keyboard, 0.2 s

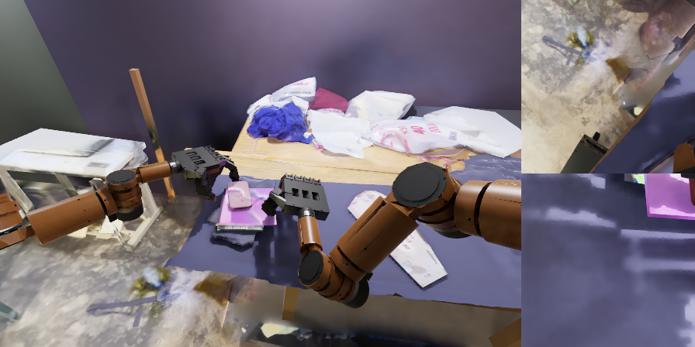R 57 551 549, -42 90 14, -61 -16 -77, 61, tips -97 -73 150, -111 -133 151, -89 -154 147, -37 -90 43, -19 -109 35. L -161 549 634, 10 99 -14, 27 11 96, 101, tips -95 63 158, -139 167 148, -117 189 142, -37 90 43, -18 109 35. Base. Camera 601, 0 60 80, 100 0 0

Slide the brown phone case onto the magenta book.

R> x1 L> s4 x1
